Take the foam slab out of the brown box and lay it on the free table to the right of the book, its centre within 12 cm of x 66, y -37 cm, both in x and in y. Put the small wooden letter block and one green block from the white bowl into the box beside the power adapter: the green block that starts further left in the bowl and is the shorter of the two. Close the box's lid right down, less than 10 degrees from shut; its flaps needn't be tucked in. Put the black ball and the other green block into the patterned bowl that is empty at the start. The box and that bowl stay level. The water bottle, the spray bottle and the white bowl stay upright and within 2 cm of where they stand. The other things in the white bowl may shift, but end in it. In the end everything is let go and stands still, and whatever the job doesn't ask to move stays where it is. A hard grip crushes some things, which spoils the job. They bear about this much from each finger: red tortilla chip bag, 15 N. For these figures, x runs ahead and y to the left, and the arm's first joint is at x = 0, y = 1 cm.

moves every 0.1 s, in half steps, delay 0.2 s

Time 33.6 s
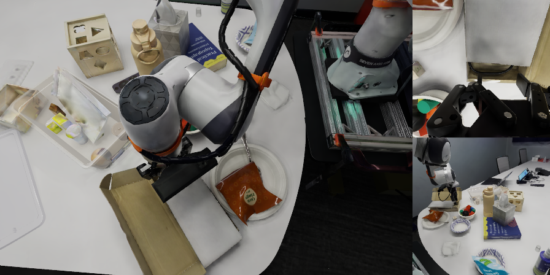C563 R474656307495600508419501441062e552531373

R495526493
R494520492
R492516491495500503500
R494512489495500503500
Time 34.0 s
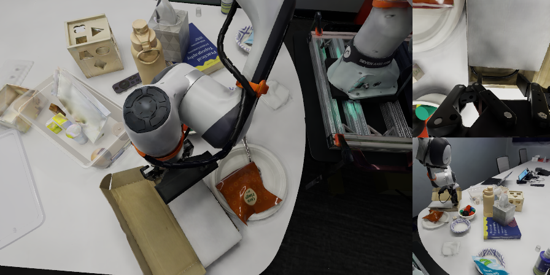C563 R475660307496599510419503441062e551533372

R495508488495500503500
R499506480495500503500
R506504473495500503500
R512502465495500503500
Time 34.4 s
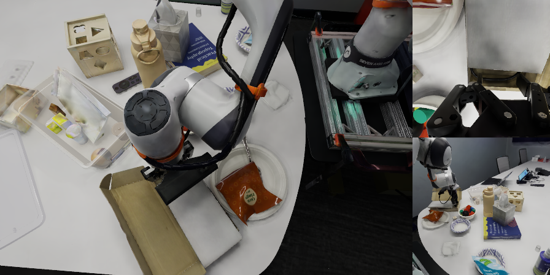C563 R475662307497599510419503441062e550534372

R516502461495500503500
R519502458495500503500
R520500459495500503500
R518500465495500503500
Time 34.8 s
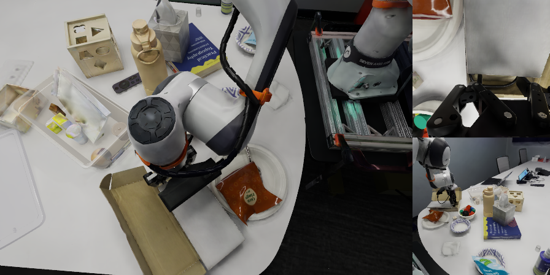C563 R477662303497599510419503441062e551535370

R514500472495502503500
R508500483495502503500
R502500489
R500500494
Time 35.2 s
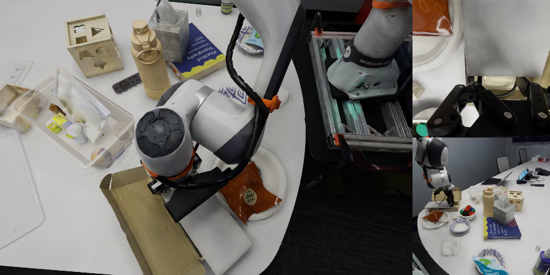C563 R480662299496599509419503441062e551535368

R498500496
R500474494495500503500
R500448494495500503500
R510410482490500505517
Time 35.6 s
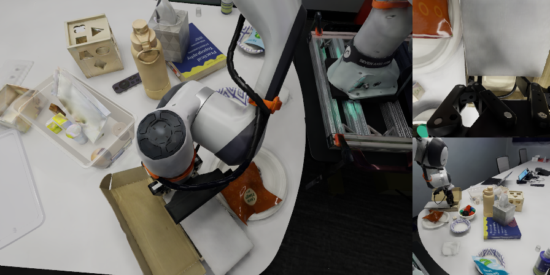C563 R480662298496599509419502441062e552534367

R524376470488500508516
R536376468486500506523
R544388478488500505513
R541428496492500500510
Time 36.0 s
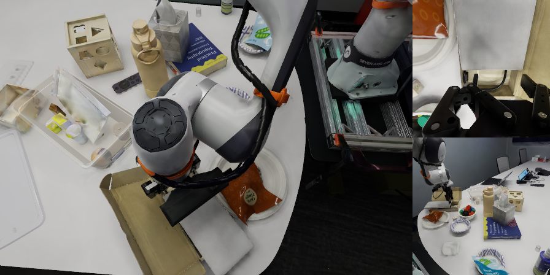C563 R478652294492599506419497441077e554530368

R533464508
R526488513
R523498510496500496500
R520498507494500497500
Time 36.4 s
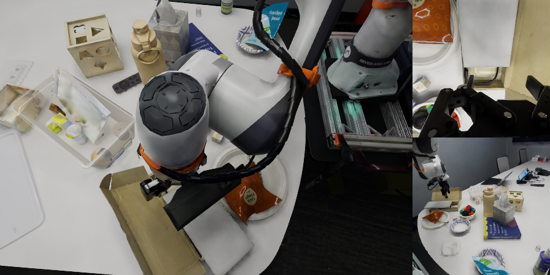C563 R481641291489599504420493441088e560522369

R519496503494500497500
R516494503
R511492502
R506492503
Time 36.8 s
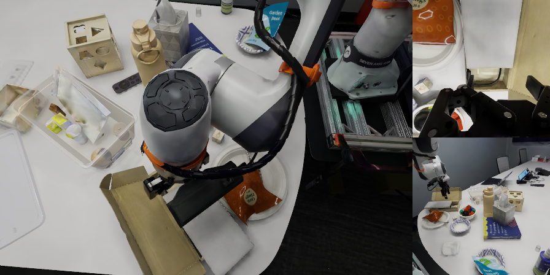C563 R483641292490599503419494441088e560522369

R503496500
hold
hold
R497502497
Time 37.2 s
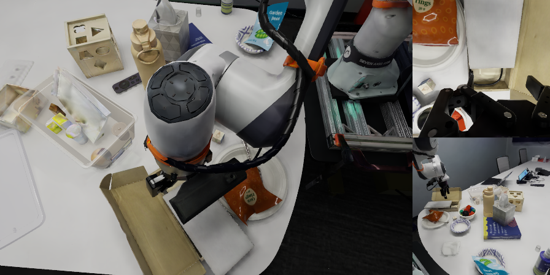C563 R484640293490600502419493442088e561520370

R497502497
R497502497
R496502499
R496502499
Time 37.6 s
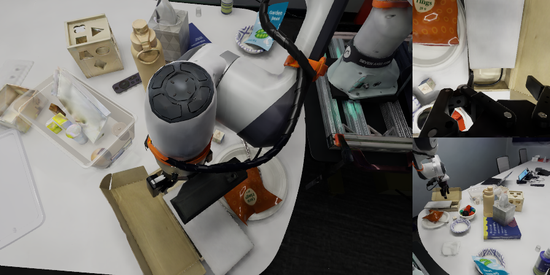C563 R484640293490600502419493441088e561520370

R496502499
R496502499
R496502499
R496502499
R496502499
R497502497
R497502497
R497502497
R499504499
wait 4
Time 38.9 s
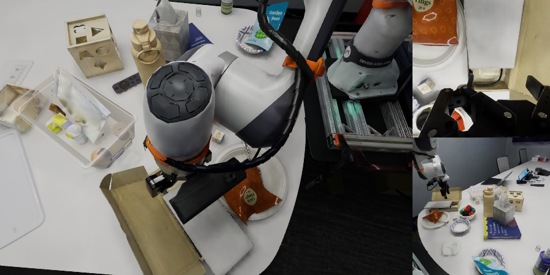C563 R484640293491600501419493441088e561520370

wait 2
R501498499e501500499
R505500497499498499500e503500497
R512502492498498496500e503498494
R520506486498496493500e504498493
R527508481495494490500e504498490
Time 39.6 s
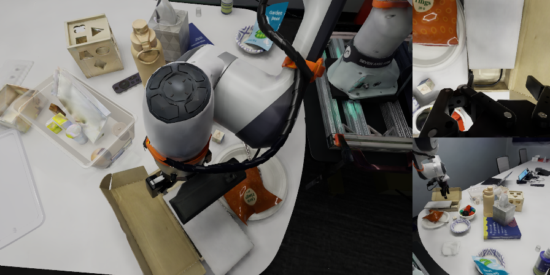C563 R484641292491600501420493441088e561521370

R536510478494492489500e506498487
R542512474491490486500e506498487
R548512470489490485500e509496484
R555514469488488484500e512496484
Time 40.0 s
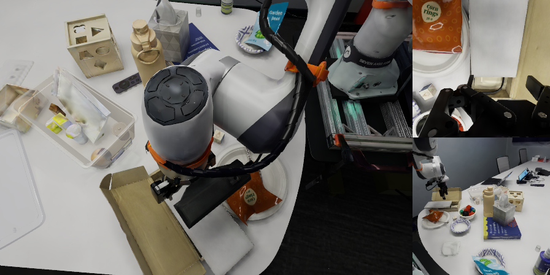C563 R488642289496600498421496439088e561521369

R562516467488488484500e513494482
R566516465486486482500e515492481
R569514465483486482500e517492481
R569510462481486483500e519490479
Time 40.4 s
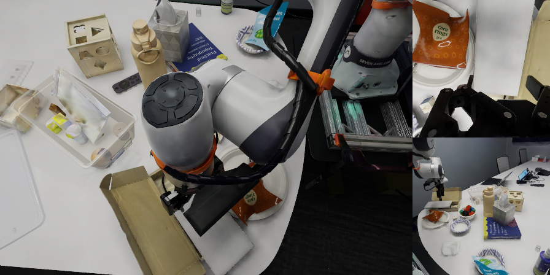C563 R495644283506599491425499434088e562521366

R569508462481486483500e520488480
R570506461479488484500e523486480
R570502461478488486500e524484479
R570502461475488489500e527484479
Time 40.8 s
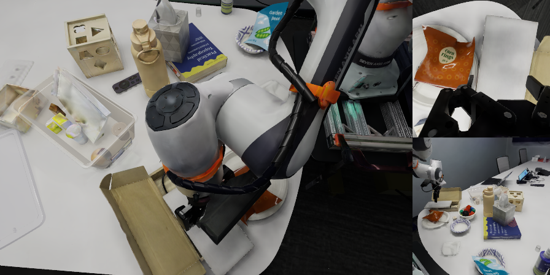C563 R505646275517597481429499429088e563521362

R566498462474490490500e530482479
R563496465473492492500e533480478
R559492467473494494500e534478480
R555490469473494497500e536476481
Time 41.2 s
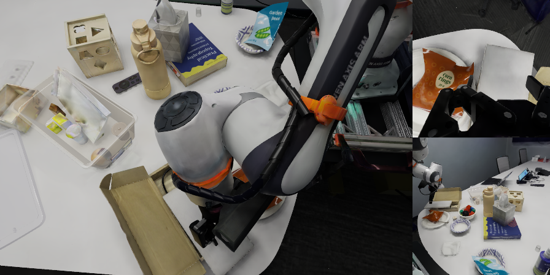C563 R513647267526592469433494426088e565521359

R552490472472496502500e537476482
R548490473472498504500e537476482
R544490478473500506500e539476484
R539490481475502507500e539476484
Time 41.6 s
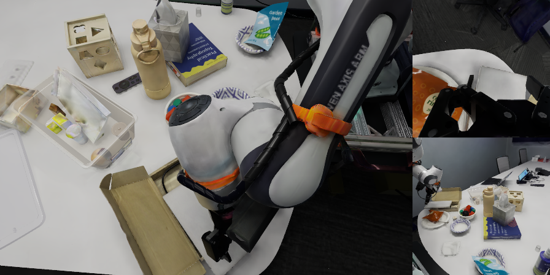C563 R520646257529583453435481426088e569521354

R535490485475504510500e540476485
R529490488475506513500e540476485
R525492493477508514500e540476488
R524492497480510517500e539476489
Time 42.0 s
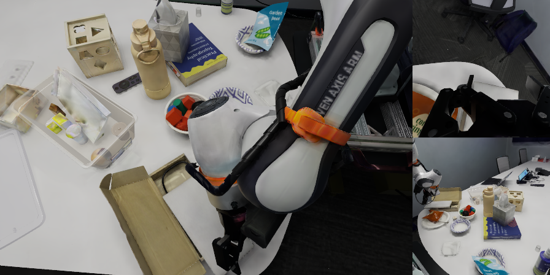C563 R524645251526575439435467431088e573520350

R520492502484512518500e539476489
R519492506485512519500e539476492
R518492510488512519500e539476492
R514494515490514520500e538478494
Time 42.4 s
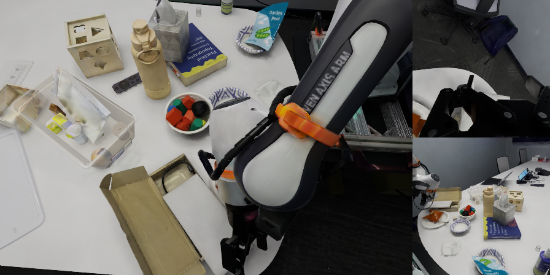C563 R525645247516568429436452440088e577519347

R512496519493514520500e539478495
R513498522494516522500e538478496
R514498526495516520500e537478498
R514498529498516520500e535478499
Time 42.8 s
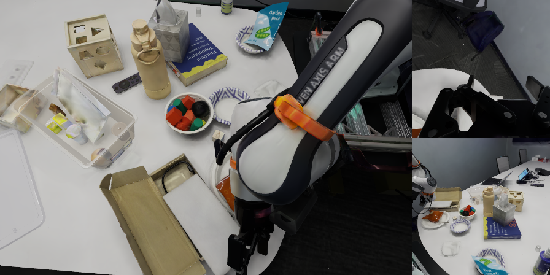C563 R524644245503563423438440449088e581518344

R514498532500516518500e534478501
R513498533502514518500e533478502
R515498535504514517500e531480504
R516498536505514515500e530480505
